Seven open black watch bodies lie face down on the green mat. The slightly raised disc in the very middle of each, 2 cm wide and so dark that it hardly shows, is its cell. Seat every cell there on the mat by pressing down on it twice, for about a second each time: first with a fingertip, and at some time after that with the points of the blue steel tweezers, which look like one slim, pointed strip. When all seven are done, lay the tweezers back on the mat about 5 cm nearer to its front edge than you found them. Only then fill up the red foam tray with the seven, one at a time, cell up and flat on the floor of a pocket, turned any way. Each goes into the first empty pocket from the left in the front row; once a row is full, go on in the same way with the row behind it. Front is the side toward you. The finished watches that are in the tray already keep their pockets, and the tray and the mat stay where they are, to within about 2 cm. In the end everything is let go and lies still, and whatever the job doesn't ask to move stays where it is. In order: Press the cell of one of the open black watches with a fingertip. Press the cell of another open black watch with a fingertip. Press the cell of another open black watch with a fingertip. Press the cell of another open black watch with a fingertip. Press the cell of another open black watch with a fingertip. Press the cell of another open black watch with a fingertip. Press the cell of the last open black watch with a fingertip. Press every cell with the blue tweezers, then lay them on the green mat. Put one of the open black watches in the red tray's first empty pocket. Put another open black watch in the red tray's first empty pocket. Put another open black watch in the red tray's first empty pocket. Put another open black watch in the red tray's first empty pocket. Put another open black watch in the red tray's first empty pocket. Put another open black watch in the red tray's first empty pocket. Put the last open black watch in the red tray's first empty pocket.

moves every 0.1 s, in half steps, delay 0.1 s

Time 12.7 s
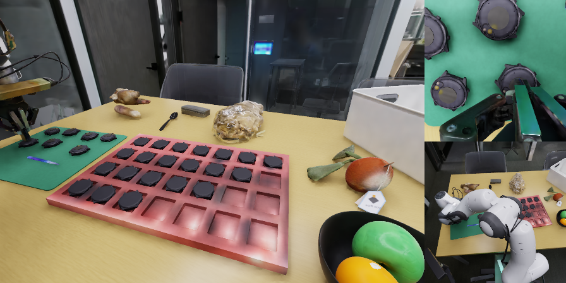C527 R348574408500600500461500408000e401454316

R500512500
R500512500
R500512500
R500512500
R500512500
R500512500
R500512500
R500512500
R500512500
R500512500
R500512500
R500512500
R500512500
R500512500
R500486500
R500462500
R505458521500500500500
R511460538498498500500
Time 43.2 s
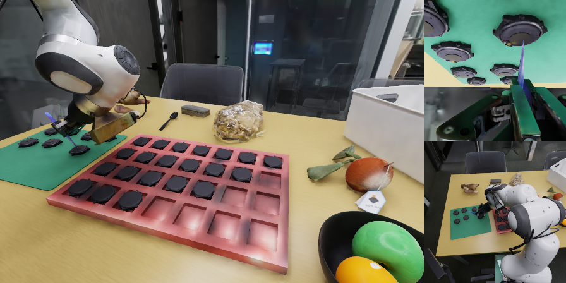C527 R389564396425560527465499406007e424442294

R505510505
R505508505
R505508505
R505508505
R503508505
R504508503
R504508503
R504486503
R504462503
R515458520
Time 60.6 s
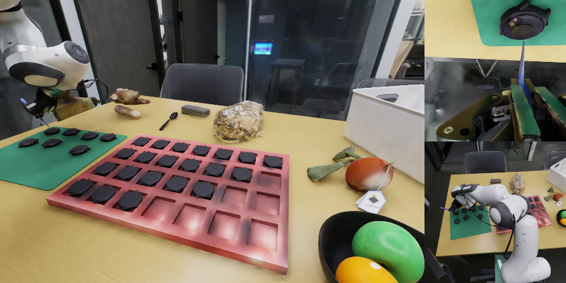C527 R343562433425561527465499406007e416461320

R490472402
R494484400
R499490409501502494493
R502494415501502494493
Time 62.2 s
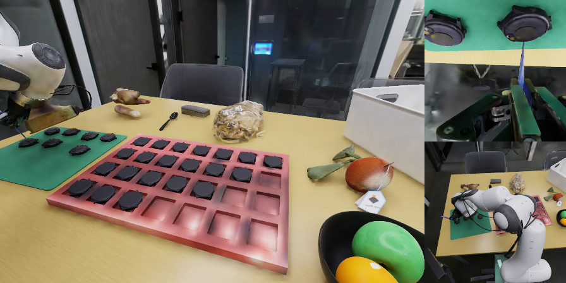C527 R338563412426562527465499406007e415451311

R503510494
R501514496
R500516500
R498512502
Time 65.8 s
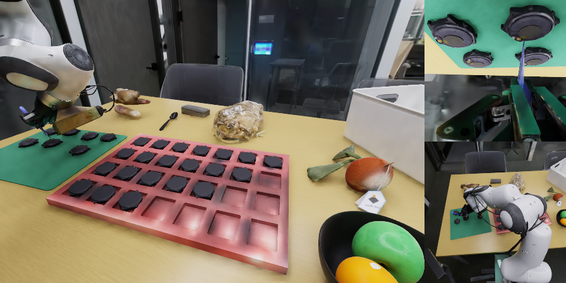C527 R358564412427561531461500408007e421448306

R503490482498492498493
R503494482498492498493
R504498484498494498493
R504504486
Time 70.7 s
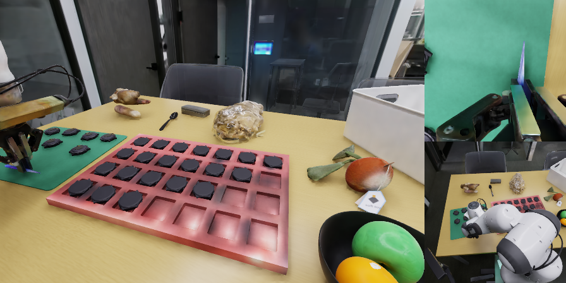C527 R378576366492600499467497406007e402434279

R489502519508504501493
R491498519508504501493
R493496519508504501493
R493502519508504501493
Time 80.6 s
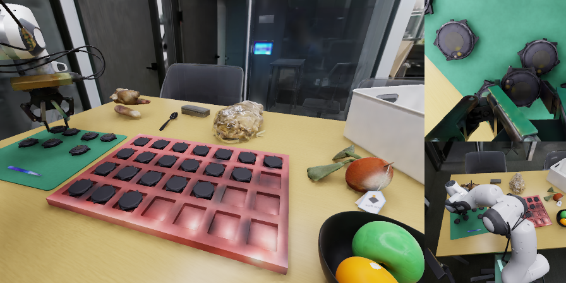C527 R371570416501600497418499443046e406454315

R575478428501522492490
R582480421501524492490
R566480435501520492490
R569478431501520492490
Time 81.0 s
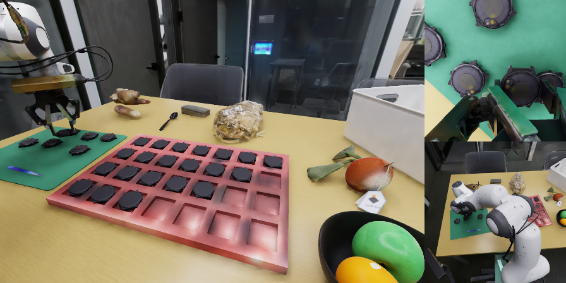C527 R380570408502600496413500451046e408449309

R571478429501522494490
R578478422501524494490
R566478437501520494490
R568478435501520492490
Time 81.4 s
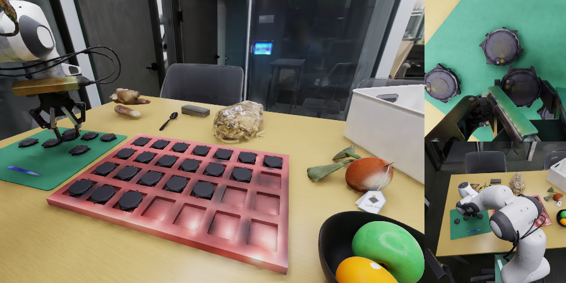C527 R389570400503600495409501459046e409444303

R568478433501522492490
R575480426501524492490
R561480438501520494490
R564480436501520494490
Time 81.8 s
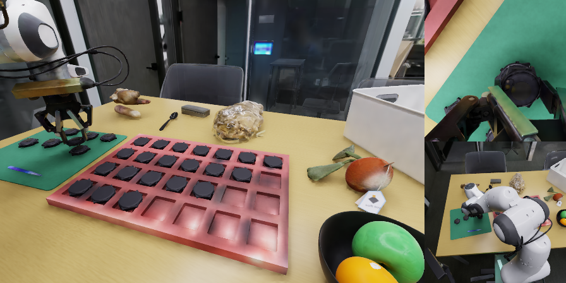C527 R399570392505600494406502467046e410441297

R566480433501522494490
R573480428501524494490
R561480440501520494490
R563478438503520494490
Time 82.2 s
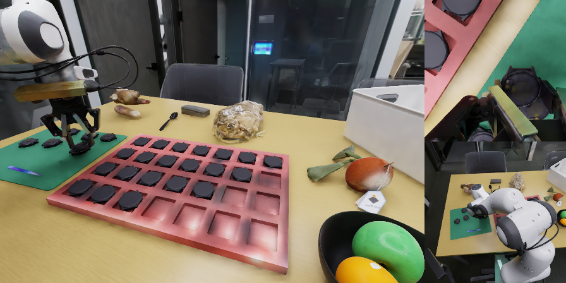C527 R408570385505600492403503475046e410438291

R564480435503522494490
R571480427501524492490
R557480440501520494490
R559480440501520494490
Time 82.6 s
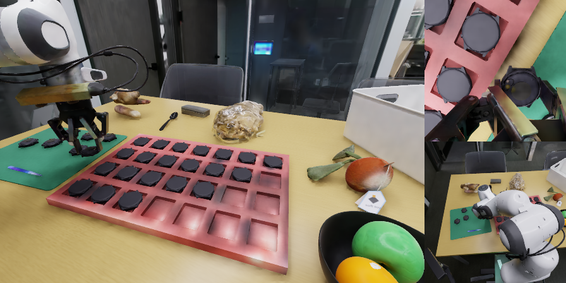C527 R417570377506599491401504484046e410436285

R561480438501520494490
R571482429501524494490
R559482442503520494490
R559480440503520494490
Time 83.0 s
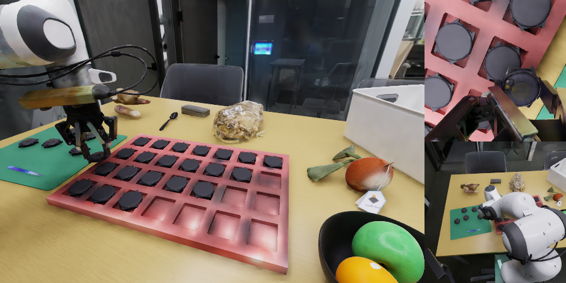C527 R426570369507599490400506493046e410434281

R561480438501520494490
R569480431501522492490
R556482446501518494490
R559482442501520492490
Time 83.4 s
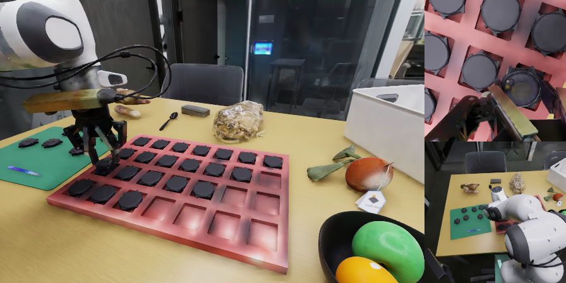C527 R435570361507599489400507501046e409433276

R563482438501520492490
R573482432501522492490
R561482444501518492490
R565482441499518492490
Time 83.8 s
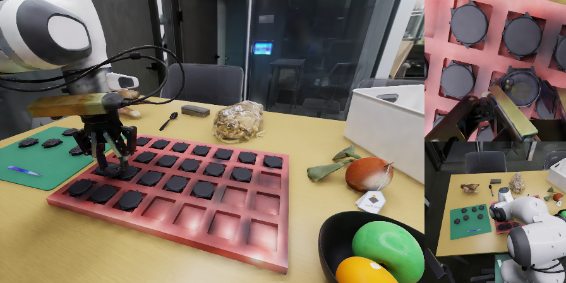C527 R443570354506599488401507511046e409432272

R567482439499518490490
R577482430499520490490
R565482443499514490490
R567482441499516490490
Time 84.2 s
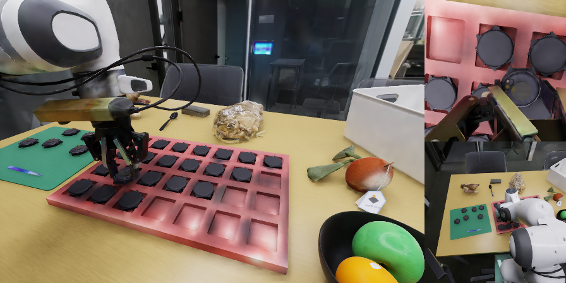C527 R452569346506599487402508520046e409432269

R569482439497516490490
R574482434497518490490
R565482443497516490490
R556486447499510490490
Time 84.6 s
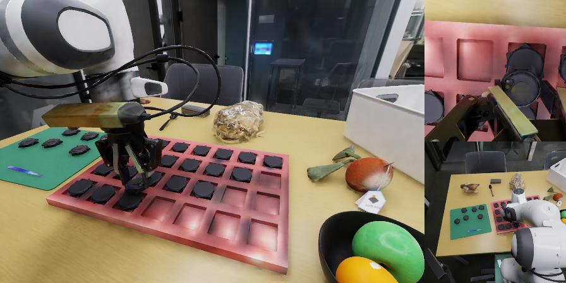C527 R461569339506599486405510528046e410432267

R549488455499504492490
R543490458499502492490
R540490461499498494490
R533490468499498494490
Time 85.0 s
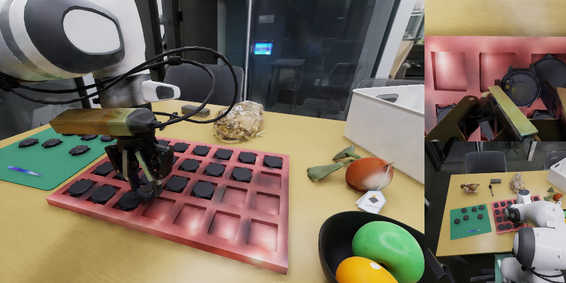C527 R467570334506599486406511533046e410432265

R528490472499496494490
R526492475499496494490
R526494475499496494490
R526494475497496493490
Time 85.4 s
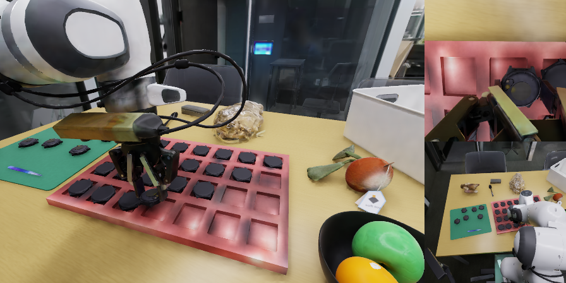C527 R469570331506599486406511533046e411432265

R525498477497496493490
R523502479497496493490
R521500483499498494490
R518498486
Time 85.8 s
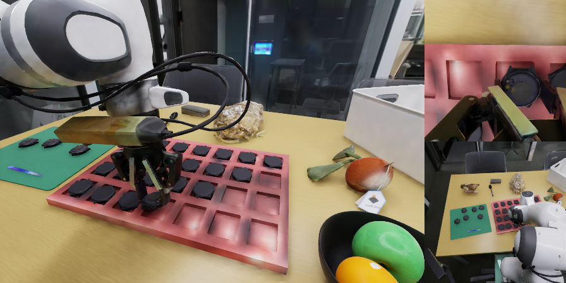C527 R471571330507599486406511533046e411432265

R516496488
R516494488497496495490
R516494490497496495490
R516494490497496495490
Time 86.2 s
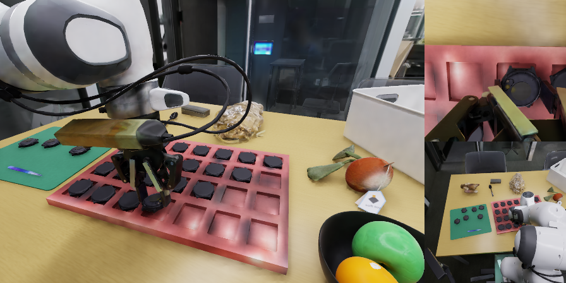C527 R471571329507599486406512533046e411432265

R513494492
R509494493
R507494497
R502494500
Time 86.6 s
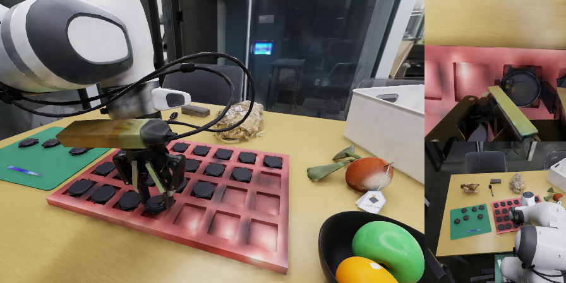C527 R473571328509598485406513531046e411432265

R500494500
R500494502
R500494502
R500496500
hold
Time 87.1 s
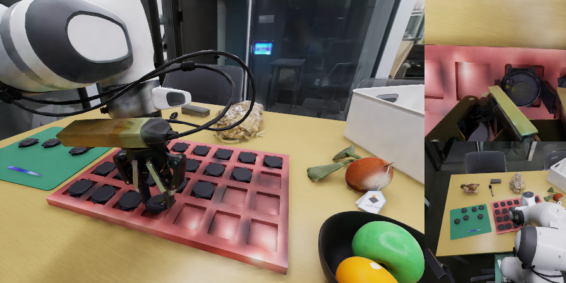C527 R473571328509598485406514531046e411432265

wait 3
R498506498
R499512496
R499520496
R499526496
R498530498
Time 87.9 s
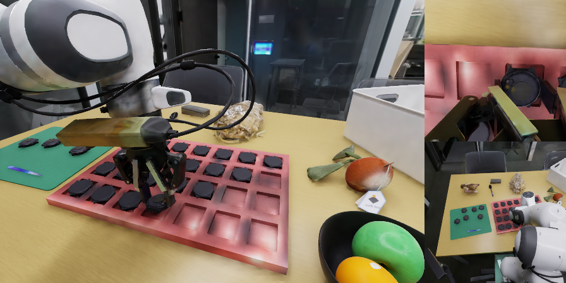C527 R473571328510598485406514531046e411432265

R498530498
R500526500
R501520504
R499518508
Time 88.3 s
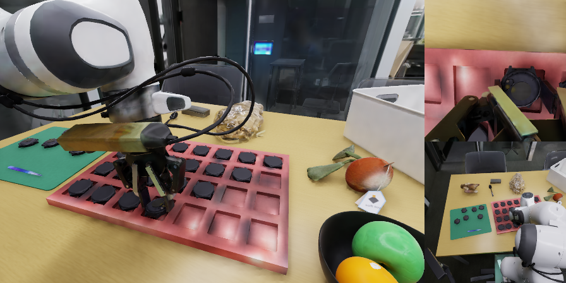C527 R472573327509598484406514531046e412432266

R498516514
R494514515
R489512519
R489510519
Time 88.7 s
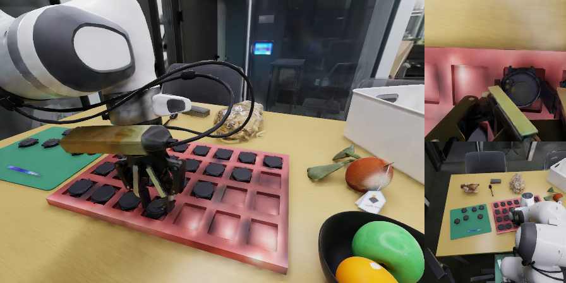C527 R473574328509598484406514531046e413432267

R490512517511500506490
R490514515519500511490
R491516509524500516490
R492518503528500518490
